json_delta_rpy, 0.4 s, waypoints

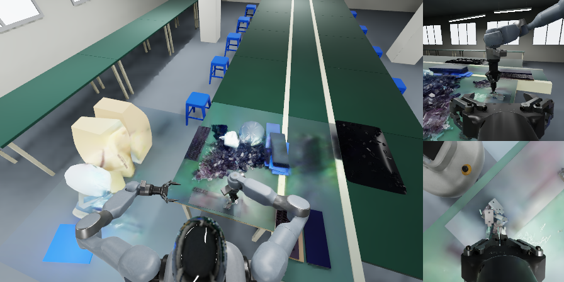R 452 -157 24, 0 -1 -100, 86 51 -1, 3. L 438 193 183, 0 -98 -17, -100 0 0, 103. Camera -45 -37 1284, 64 2 -77, 1 -100 -2

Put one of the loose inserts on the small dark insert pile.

{"right": {"position": {"x": 0.4, "y": -1.8, "z": 11.3}, "rotation": {"roll": 0.0, "pitch": -0.1, "yaw": 0.1}, "grip": 0.00}, "left": {"position": {"x": 0.1, "y": 0.8, "z": 0.0}, "rotation": {"roll": 0.0, "pitch": -0.1, "yaw": 0.0}}}
